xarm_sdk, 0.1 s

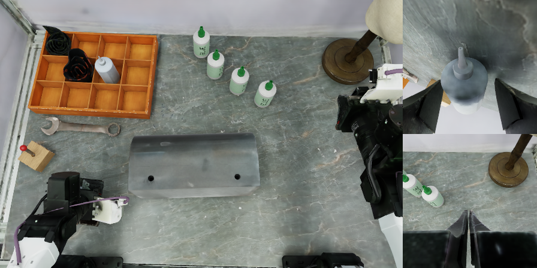R 378 -310 263, 93 -1 -36, -1 -100 1, 0. L 202 350 28, 37 8 -93, -92 15 -35, 69. Camera 116 2 866, 29 0 -96, -1 -100 0
right.set_servo_cartesian([378.0, -309.7, 262.8, 179.1, -68.8, 0.2])
right.set_gripper_position(0)
left.set_servo_cartesian([202.2, 350.0, 28.2, -159.0, 7.4, -96.1])
left.set_gripper_position(690)

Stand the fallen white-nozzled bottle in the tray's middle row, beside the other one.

right.set_servo_cartesian([378.1, -309.6, 262.8, 179.1, -68.8, 0.2])
left.set_servo_cartesian([202.4, 349.3, 26.3, -158.8, 7.3, -96.2])
left.set_gripper_position(700)
